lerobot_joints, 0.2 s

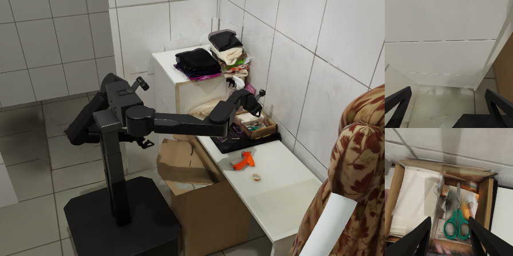R joints -89 32 85 -68 -88 -30 61, 777 -219 134, 53 8 -85, 11 -99 -3, 49. L joints -41 -7 4 110 -1 2 -11, 317 264 -204, 85 8 -52, 0 -99 -15, 100. Torso joints 153. Base. Camera -339 -1622 1239, 38 73 -56, 89 -46 0
{"right_j1.pos": -88.8, "right_j2.pos": 31.8, "right_j3.pos": 85.3, "right_j4.pos": -67.7, "right_j5.pos": -87.7, "right_j6.pos": -29.8, "right_j7.pos": 60.6, "right_grip.pos": 49, "left_j1.pos": -41.1, "left_j2.pos": -6.9, "left_j3.pos": 3.6, "left_j4.pos": 110.3, "left_j5.pos": -0.6, "left_j6.pos": 2.1, "left_j7.pos": -11.3, "left_grip.pos": 100, "t1.pos": 153.1, "forward.pos": 0.0, "left.pos": 0.0, "turn_left.pos": 0.0}

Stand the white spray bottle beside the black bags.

{"right_j1.pos": -86.7, "right_j2.pos": 35.3, "right_j3.pos": 82.2, "right_j4.pos": -75.5, "right_j5.pos": -84.4, "right_j6.pos": -29.4, "right_j7.pos": 56.4, "right_grip.pos": 63, "left_j1.pos": -41.1, "left_j2.pos": -6.9, "left_j3.pos": 3.6, "left_j4.pos": 110.3, "left_j5.pos": -0.6, "left_j6.pos": 2.1, "left_j7.pos": -11.3, "left_grip.pos": 100, "t1.pos": 153.1, "forward.pos": 0.0, "left.pos": 0.0, "turn_left.pos": 0.0}
